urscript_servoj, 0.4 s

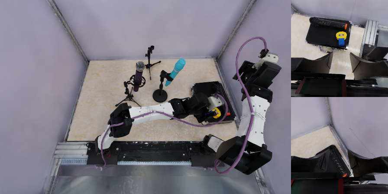R joints -30 65 64 -20 -2 -1, 331 -488 298, 82 -43 -37, -46 -89 0, 64. L joints -74 124 108 -15 0 2, 175 -281 179, 24 -82 -52, -96 -26 -3, 65. Camera -109 18 862, 49 4 -87, 1 -100 -4
servoj([-0.5305, 1.1361, 1.1257, -0.3549, -0.0431, -0.0125]) # right
rq_move(73) # right
servoj([-1.2905, 2.1682, 1.8839, -0.2638, -0.0056, 0.0402]) # left
rq_move(70) # left

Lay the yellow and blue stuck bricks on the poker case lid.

halt
